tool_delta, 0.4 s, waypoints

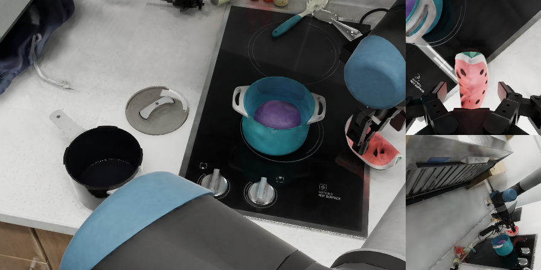R 279 722 567, 0 100 0, 81 0 58, 75. Camera 777, 0 79 62, 100 0 0

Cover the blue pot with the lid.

R501499517500500500499
